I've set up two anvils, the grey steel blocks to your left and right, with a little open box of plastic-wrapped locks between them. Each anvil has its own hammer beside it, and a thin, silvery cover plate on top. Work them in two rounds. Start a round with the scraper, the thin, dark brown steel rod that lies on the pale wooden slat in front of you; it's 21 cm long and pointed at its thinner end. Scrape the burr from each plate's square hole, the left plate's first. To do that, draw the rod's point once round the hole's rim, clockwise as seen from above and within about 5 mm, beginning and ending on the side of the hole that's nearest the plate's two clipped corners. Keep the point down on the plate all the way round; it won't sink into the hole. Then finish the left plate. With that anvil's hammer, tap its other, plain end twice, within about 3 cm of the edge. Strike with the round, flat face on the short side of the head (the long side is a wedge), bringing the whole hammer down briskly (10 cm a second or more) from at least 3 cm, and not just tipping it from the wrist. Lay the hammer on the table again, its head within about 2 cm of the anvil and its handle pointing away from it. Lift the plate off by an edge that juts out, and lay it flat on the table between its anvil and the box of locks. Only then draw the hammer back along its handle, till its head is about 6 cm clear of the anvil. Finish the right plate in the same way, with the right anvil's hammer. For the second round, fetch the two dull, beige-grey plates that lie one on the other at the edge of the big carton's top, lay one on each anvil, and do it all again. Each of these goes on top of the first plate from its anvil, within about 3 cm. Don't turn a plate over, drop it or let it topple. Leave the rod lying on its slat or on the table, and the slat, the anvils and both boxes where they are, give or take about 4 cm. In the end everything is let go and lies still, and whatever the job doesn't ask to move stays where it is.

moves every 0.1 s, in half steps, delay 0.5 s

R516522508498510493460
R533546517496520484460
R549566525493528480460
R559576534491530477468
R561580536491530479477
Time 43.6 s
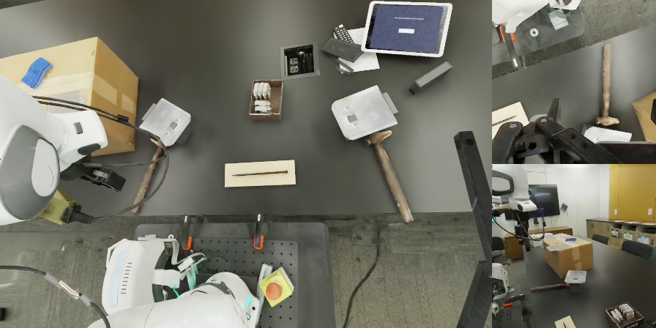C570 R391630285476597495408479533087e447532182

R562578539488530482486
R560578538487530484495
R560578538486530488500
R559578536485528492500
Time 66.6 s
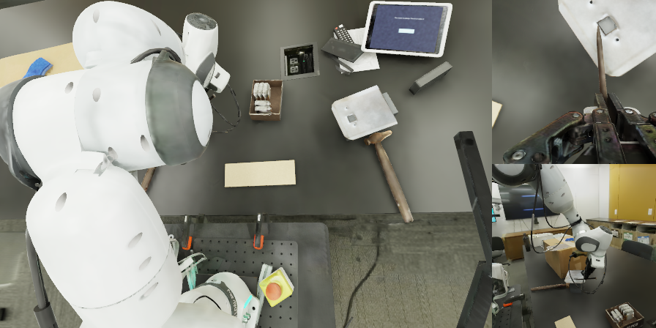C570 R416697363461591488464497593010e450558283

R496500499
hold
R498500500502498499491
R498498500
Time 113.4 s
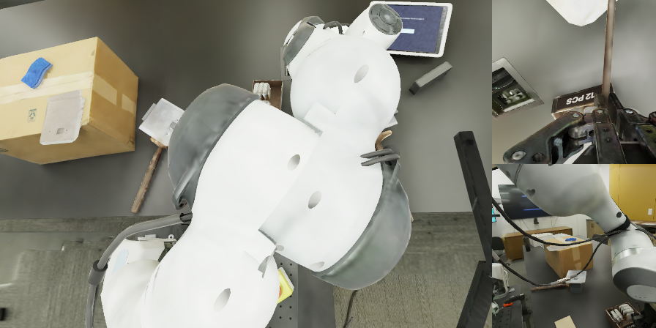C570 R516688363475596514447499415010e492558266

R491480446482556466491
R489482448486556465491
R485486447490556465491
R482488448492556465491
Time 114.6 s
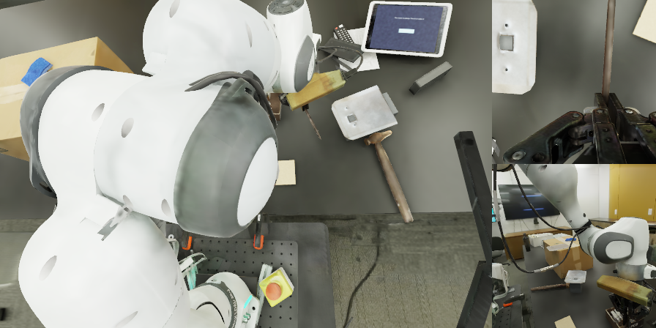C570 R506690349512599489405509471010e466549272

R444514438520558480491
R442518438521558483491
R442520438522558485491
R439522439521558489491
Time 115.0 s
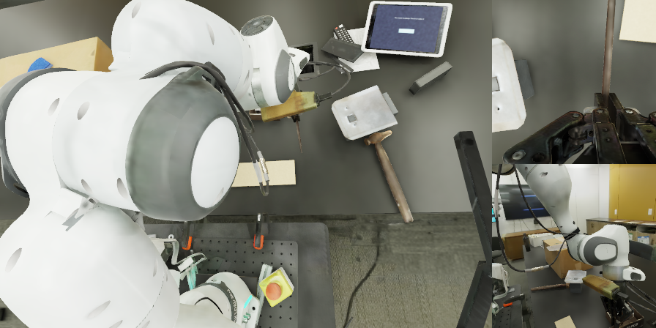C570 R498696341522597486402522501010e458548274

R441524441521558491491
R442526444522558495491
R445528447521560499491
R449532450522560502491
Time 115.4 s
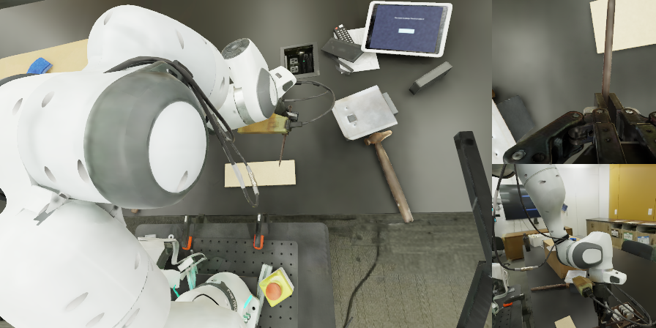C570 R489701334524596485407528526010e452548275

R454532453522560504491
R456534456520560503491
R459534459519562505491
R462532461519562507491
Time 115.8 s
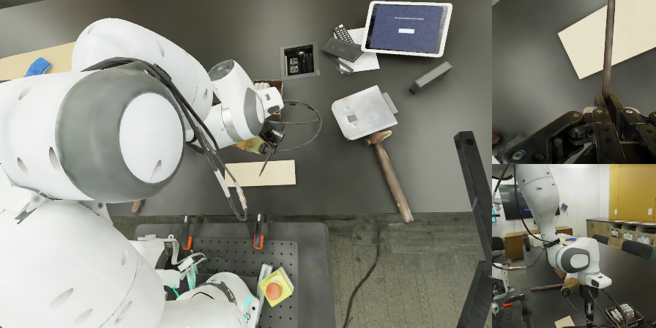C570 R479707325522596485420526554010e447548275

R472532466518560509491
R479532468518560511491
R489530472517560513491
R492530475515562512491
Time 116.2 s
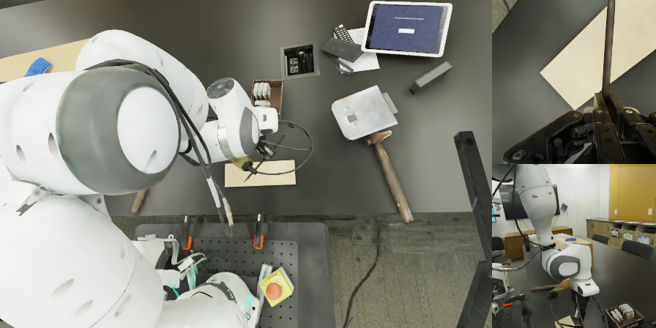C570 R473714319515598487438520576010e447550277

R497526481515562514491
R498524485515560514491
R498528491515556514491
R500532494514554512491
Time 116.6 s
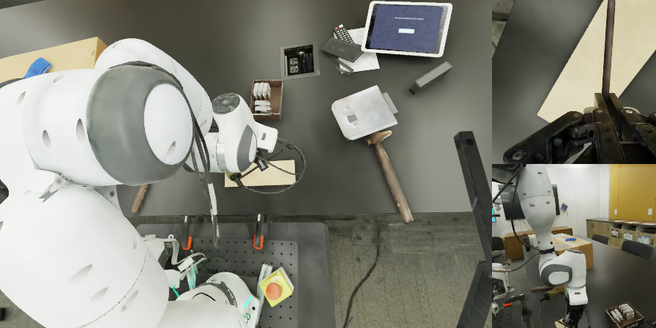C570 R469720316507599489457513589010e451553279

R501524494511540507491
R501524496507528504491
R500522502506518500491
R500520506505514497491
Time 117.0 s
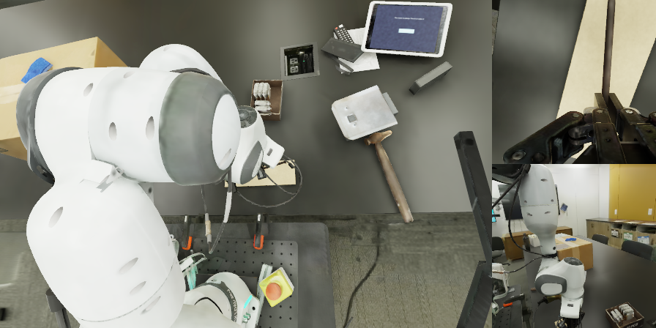C570 R468726313494600495485504599010e463557281

R500514506505512497491
R503512505505510497491
R505510503505508497491
R507510504505508497491
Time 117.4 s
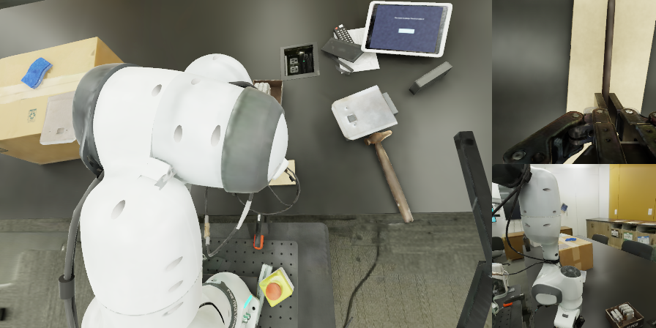C570 R467730312490599497496502600010e470561281

R508510502505508497491
R508512502505508495491
R508506502503508495491
R506502501503506497491
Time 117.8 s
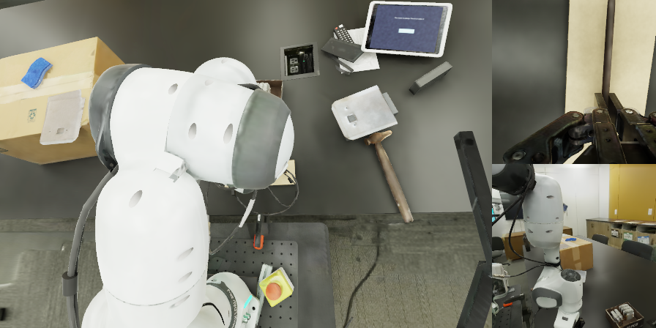C570 R467733313489599498497502600010e472564283

R506498501503506497491
R508498502503506497491
R508498502503506497491
R508498502503506497491
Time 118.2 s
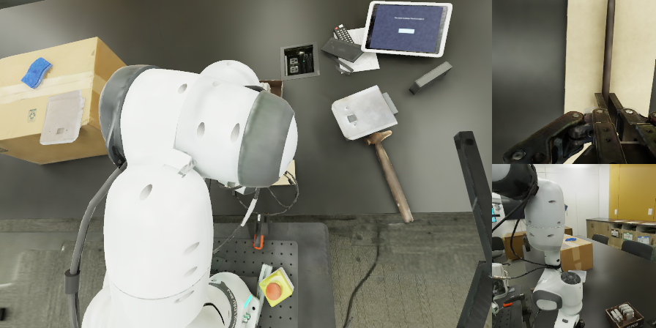C570 R467735313489599498497501600010e472566284

R506498501503506497491
R504498499503504497491
R504496499
R503496497
R501496494
R500496494
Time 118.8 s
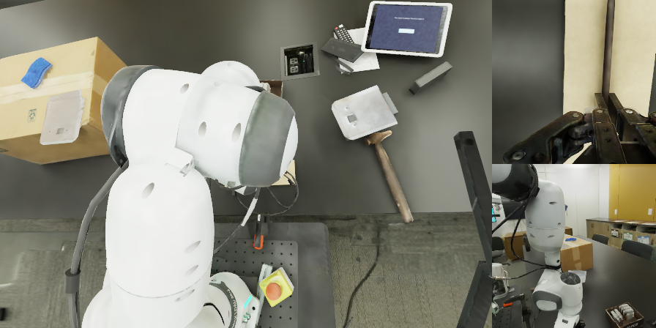C570 R467735313490599499499501600010e472567284

R500496494
R499496496
R500496498
R500496500
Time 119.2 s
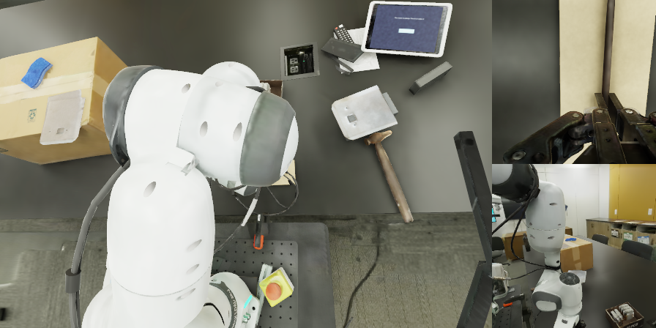C570 R468735314491600500501500600010e473567284

R500496500
R500496500
R500496500
R500496502
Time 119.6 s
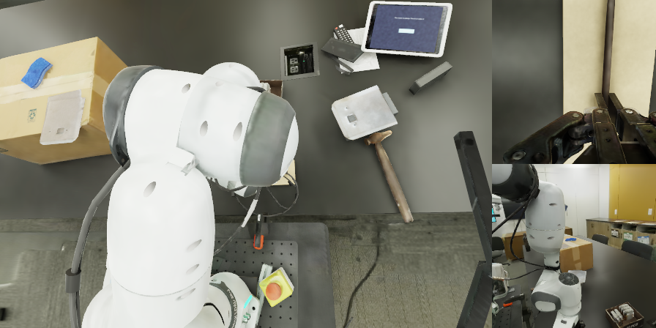C570 R468735313491600500500500600010e473567284

R500496502
R500496500
R500496500
hold
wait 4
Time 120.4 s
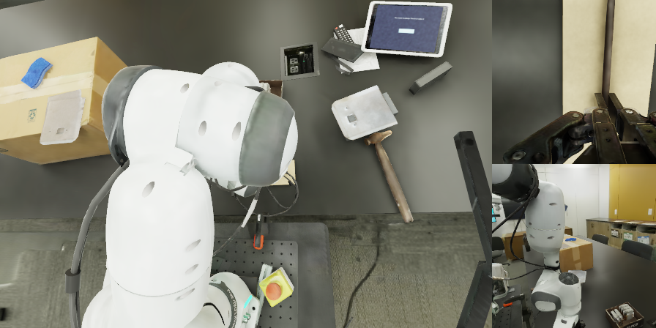C570 R468735313491600500500500600010e472567284

R500500500500500500525
R500500500500500500525
R500500500500500500524
R500500500498500500515
R498502500498500500507
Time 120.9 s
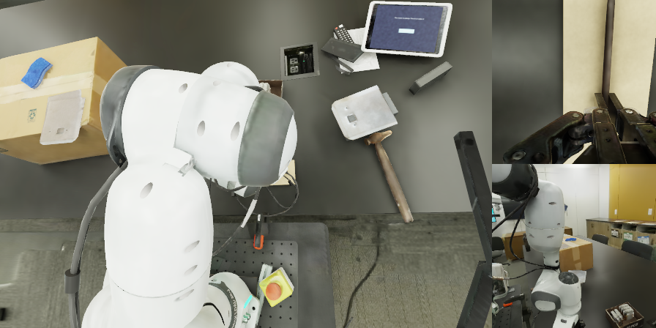C570 R468735313491600500500500600010e472566284

R498502500
hold
hold
hold
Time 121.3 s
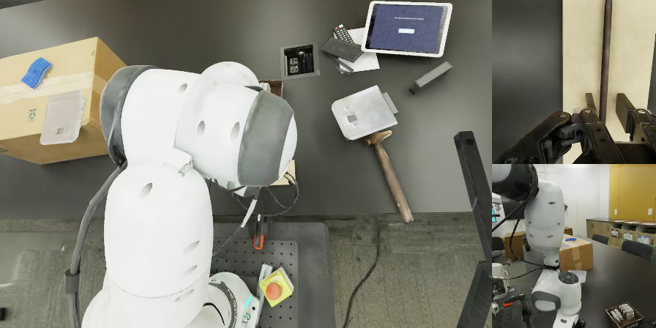C570 R468735313492600500500500600035e472566284

hold
hold
hold
R500462502500500500540
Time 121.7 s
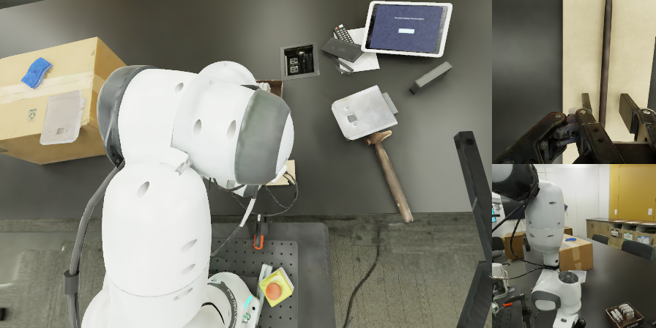C570 R468735313492600500500500600035e471566284

R501424502500500500540
R493402502501488494539
R484394496503476486530
R455408489504464484522
R430428484502458486513
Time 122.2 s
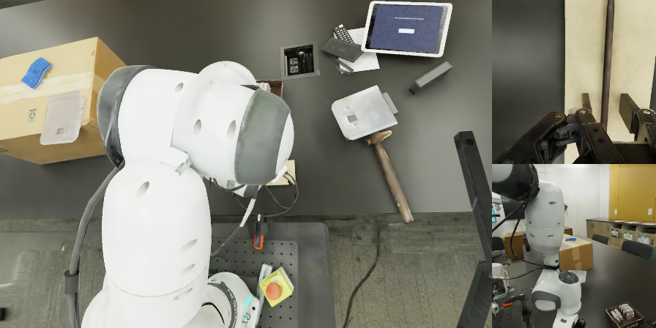C570 R468734313492600500500500600037e470564283

R412448482501458490505
R412462482500460494500
R414472482499464496500
R420478484499466498500
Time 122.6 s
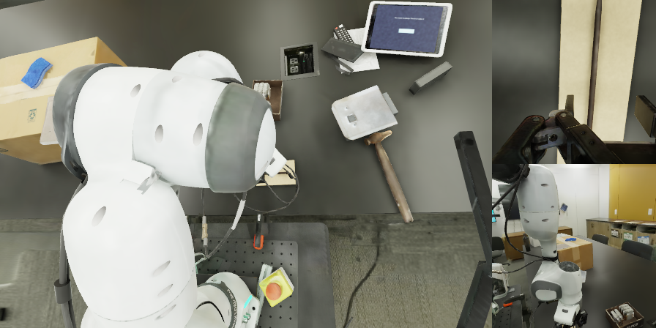C570 R465721315497600501490499599074e461554279

R419482485499468498500
R419486487499468498500
R416488489499470498500
R414490490498470500500
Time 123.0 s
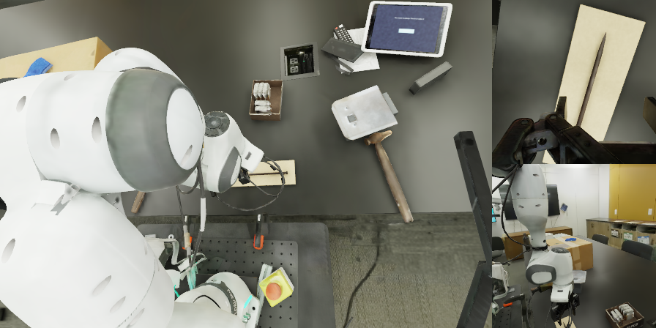C570 R450715313500600500471500596077e447548275

R413492492498472500500
R415494495498472500500
R415498501498474500500
R414500507498474500500
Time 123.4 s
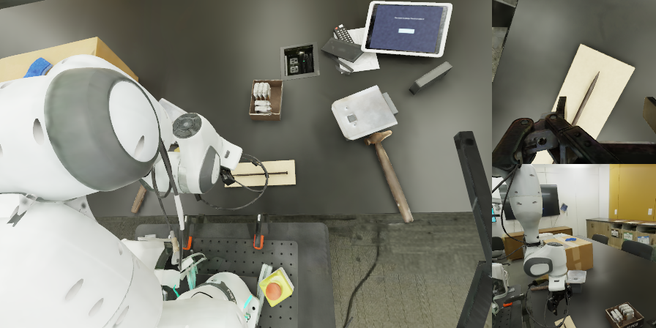C570 R436713312501600499457501590077e438546272

R413502511499474498500
R412504513500474498500
R412508515500476498500
R411512516500476498500
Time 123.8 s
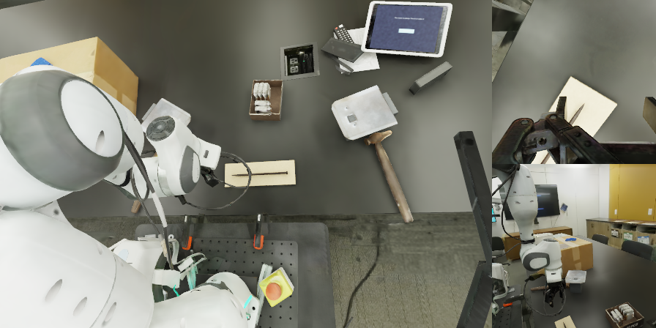C570 R421712310501600498445502583077e430546270

R414516521500476498500
R415520524500476498500
R414526528500478498500
R414530530503478497500
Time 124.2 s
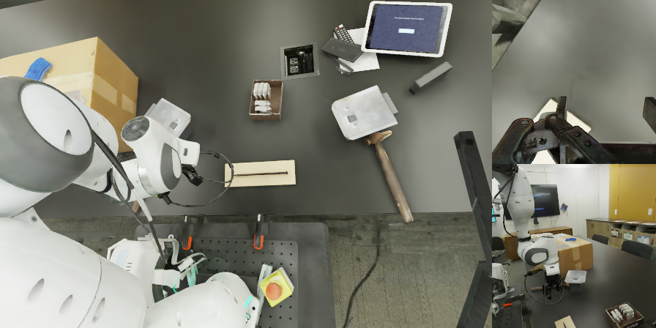C570 R407711311501600498435502576077e423546267

R413532532503478497500
R413532533503478497500
R412534535503478497500
R413534540503478497500
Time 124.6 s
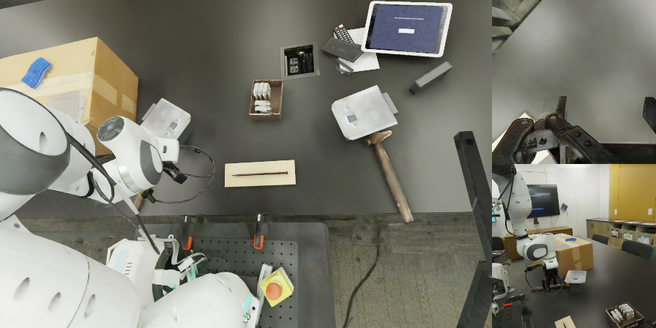C570 R393710312501600498427502568077e416547265

R414536544503478495500
R416538547503478495500
R417542551502476492500
R416544553502472492500
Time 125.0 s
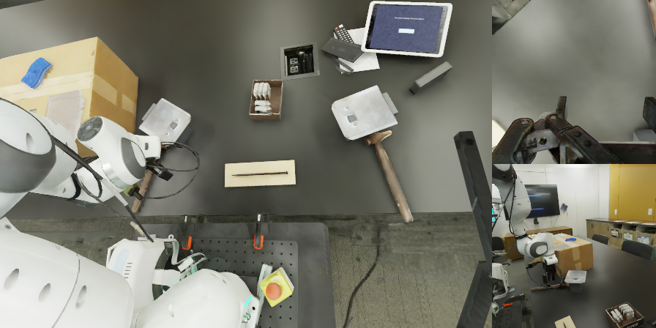C570 R381711315501600500421501561077e411550264

R429556552497466489500
R442568549491462487500
R467586539490468489500
R484596531491474494500
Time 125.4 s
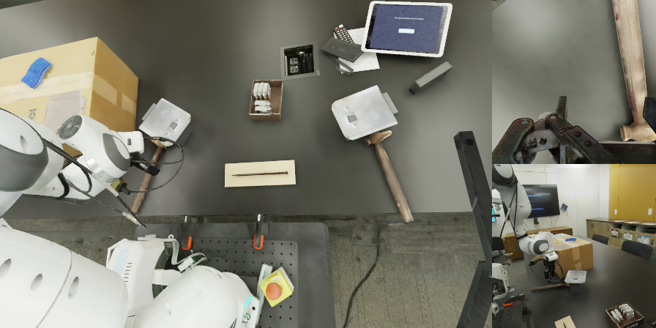C570 R367712319502600501415502553077e405554265

R495592521493482496500
R500586515496486499500
R501574513498490501500
R501562513498490501500
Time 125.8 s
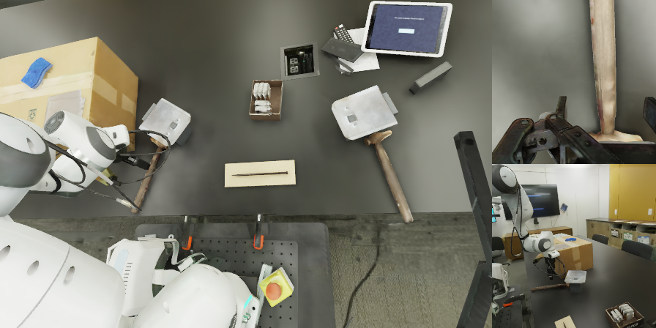C570 R358717324508600498409508540077e399563267

R498550514499492504500
R497546514499492504500
R497544512499492504500
R497544512501492504500
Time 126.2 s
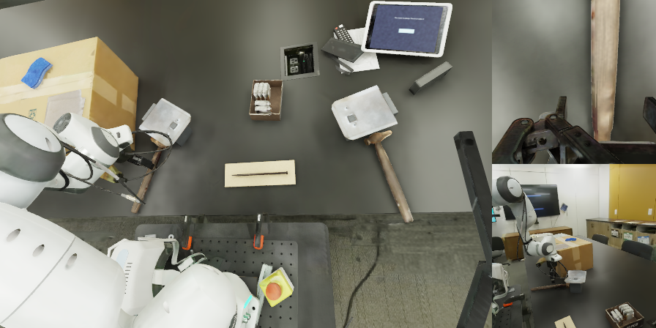C570 R358725324511599496408511536077e396569270

R498542510501492504500
R498544510501492504500
R497544512500492506500
R497542512500492506500
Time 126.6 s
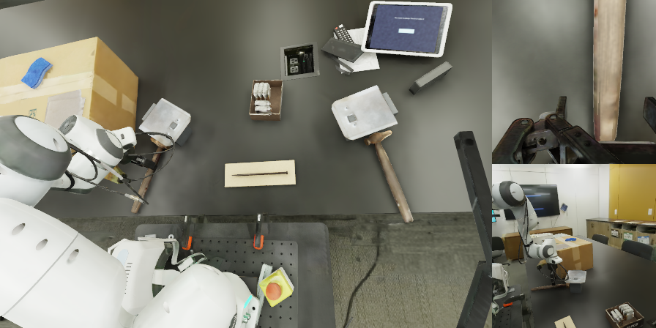C570 R358729325512599496408512536077e395573271

R495538511500492506500
R495534513500492506500
R493530513502492507500
R493528511502492507500
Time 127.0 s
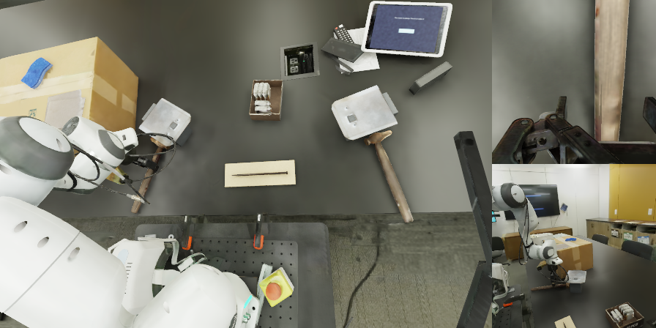C570 R359731324512599495408513536077e395574272

R495528511500492506500
R498526508501494504500
R498518508
R497510505
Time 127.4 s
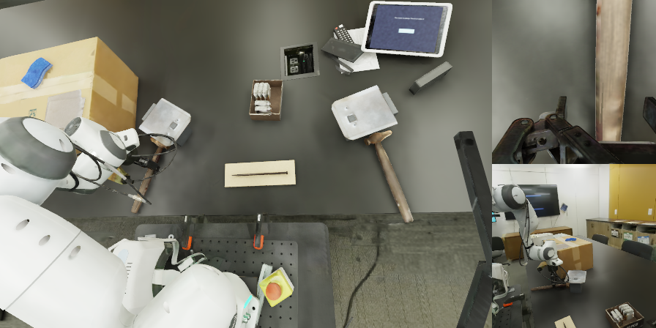C570 R359732325512599495408513536077e395576272

R496502501
R496496499
R499494498
R502494499
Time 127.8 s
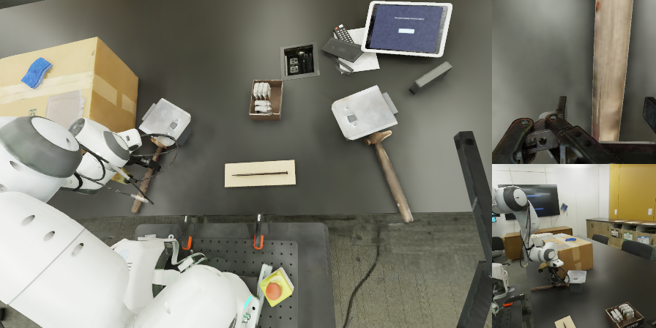C570 R359736326510599496406511533077e395578274

R503496497
R503496497
R503496497
R503496497
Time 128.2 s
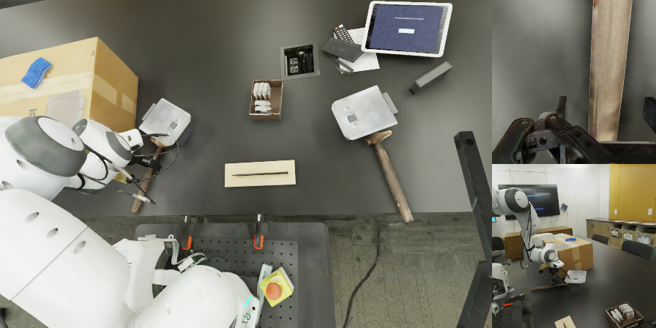C570 R358736326510599497406510533077e395579274

R503496497
R503496497
R503496497
R503496497
R503496497
R503496497
R503496497
R504496499
R504496499
R504498501
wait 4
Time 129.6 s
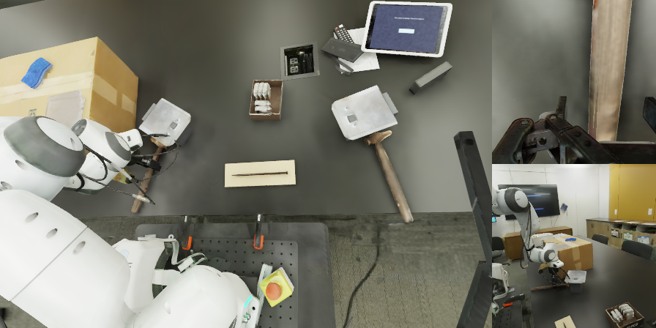C570 R358736326510599497406510533077e395579274

R498500500500500500460
R498500500500500500460
R500500500500500500460
R500500500500500500460
R500500500500500500460
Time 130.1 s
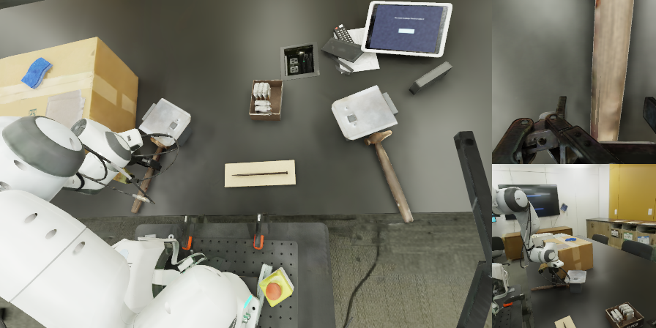C570 R358736326510599497406511533075e395578274

R500500500500500500460
R500500500500500500463
R500500500500500500471
R500500500500500500471
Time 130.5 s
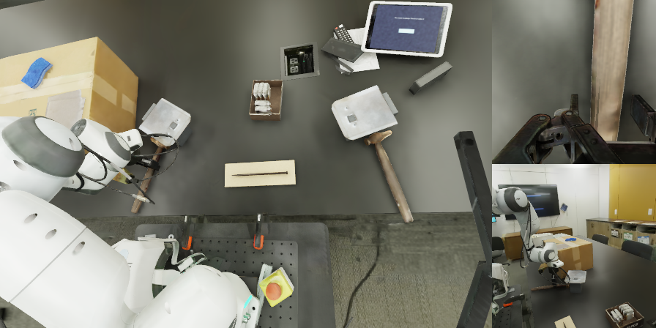C570 R358736326510599497406511533042e395578274

R500500500500500500471
hold
hold
hold
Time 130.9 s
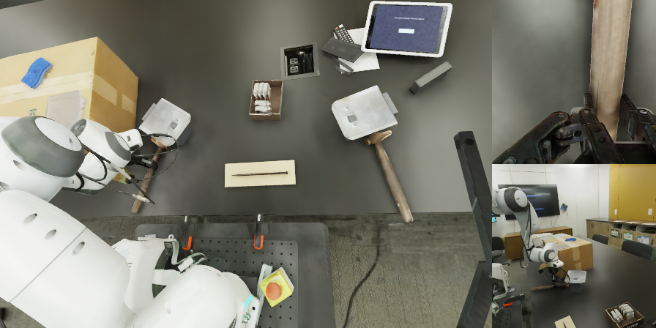C570 R358736326510599497406511533030e395577273

hold
R494478482
R487456464
R482434448
R476414442
R478400443500504498490
R483394444501504496490
R494390451500506494490
R501388457499508496490
R506386467496510499490
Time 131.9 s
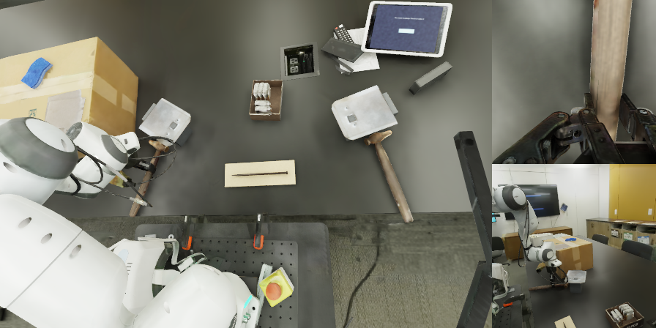C570 R355730319511599496406511532030e394572269

R511384474493512504490
R517382484491512512490
R518382488487514517490
R518382492485512525490
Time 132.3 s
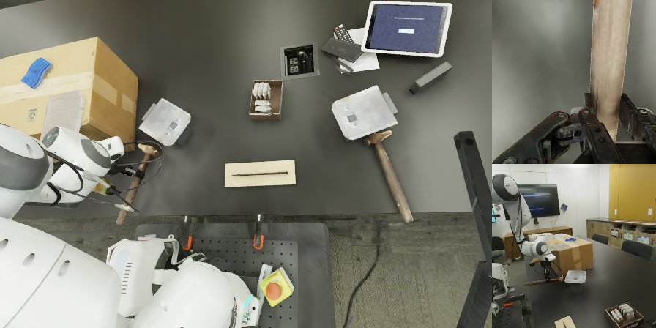C570 R353717312512599496407513534030e396562263

R519382497484510531490
R521384505484508539490
R522384512486506546490
R520390520491504551490
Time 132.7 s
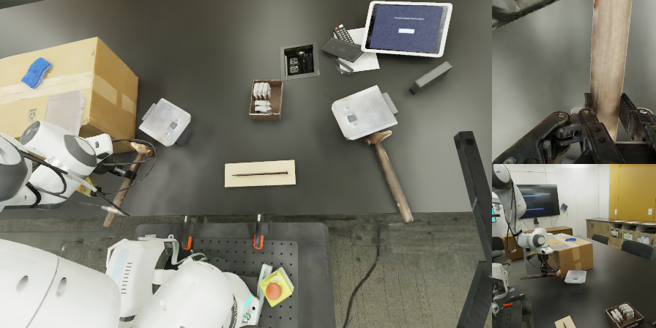C570 R355703310508599493409511541030e403551259

R520394526494504554490
R515406531502504556490
R511418536506504557490
R507432539512506557490
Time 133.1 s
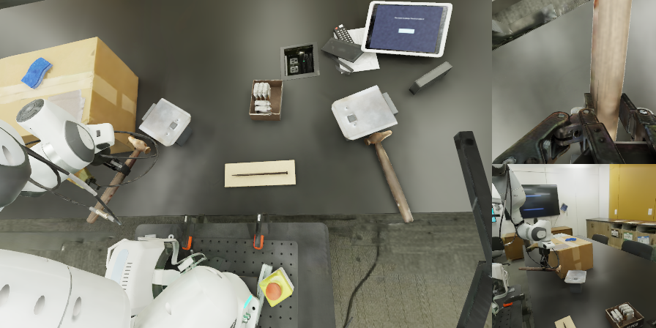C570 R358691311493599486411500546030e414543257

R502442542517506556490
R497456545521508555490
R492464547525510554490
R483474551530510551490
